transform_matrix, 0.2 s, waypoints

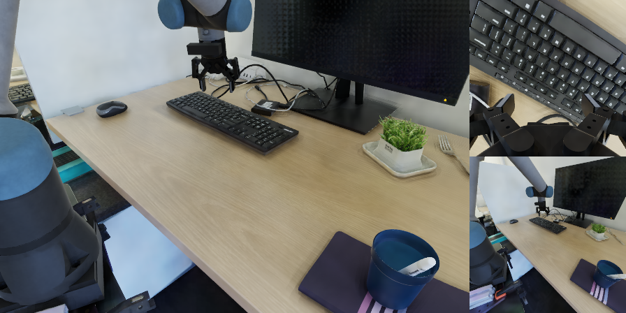R 450 453 70, 7 2 -100, -79 61 -4, 85. Camera 163 -413 407, 31 78 -54, 93 -38 -2
matrix: -0.612 -0.788 0.069 0.450 -0.789 0.614 0.017 0.453 -0.056 -0.044 -0.997 0.070; gripper: 0.085

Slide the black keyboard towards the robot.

matrix: -0.916 -0.382 0.123 0.528 -0.379 0.924 0.050 0.385 -0.133 -0.001 -0.991 0.050
